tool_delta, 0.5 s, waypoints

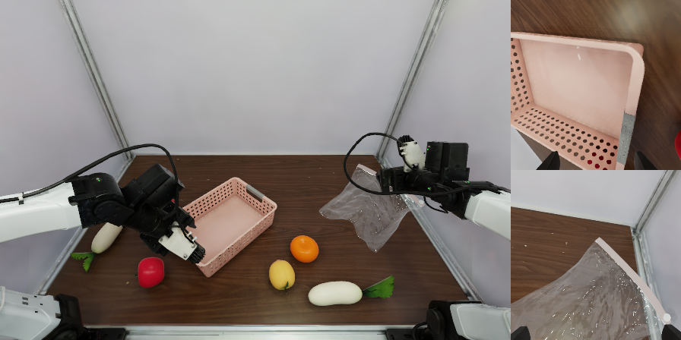R 402 444 534, 2 49 87, 99 -15 6, 95. L -177 503 368, 30 88 36, -60 47 -65, 56. Camera 651, 0 63 78, 100 0 0

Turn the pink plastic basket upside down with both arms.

R500500500500500500500 L502508500498503503501
